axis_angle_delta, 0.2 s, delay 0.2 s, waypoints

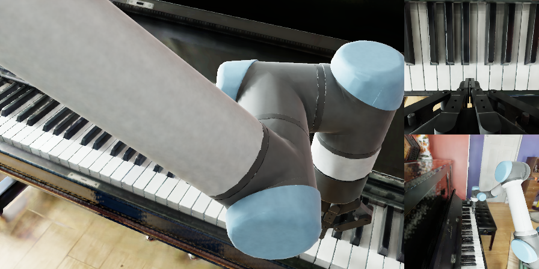R 579 -320 41, 0 0 -100, 49 -87 0, 1. Camera 239 -497 561, 42 59 -69, 81 -58 0

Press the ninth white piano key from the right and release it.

position: -0.1 0.0 -2.3; rotation: -0.06 0.32 -0.95 0.3; gripper: 0.0
